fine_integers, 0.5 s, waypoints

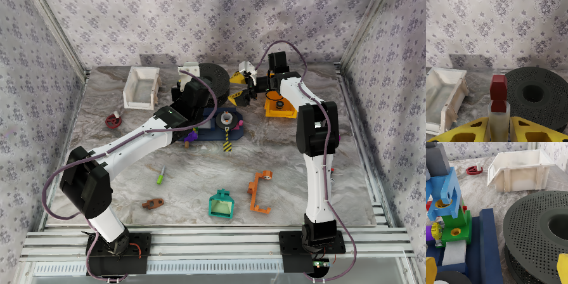R 513 -69 149, 9 95 -29, 99 -11 -5, 80. L 432 79 279, 94 14 -31, 13 -99 -7, 11. Camera -161 -6 947, 49 1 -87, -1 -100 -1
51312,-6926,14902,-15277,-13139,-10808,8036,43201,7923,27880,-24362,-956,-17619,1053

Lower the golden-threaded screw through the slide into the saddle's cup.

51328,-6923,14918,-15267,-13150,-10826,8030,44041,7692,28635,-24021,-1621,-18488,0
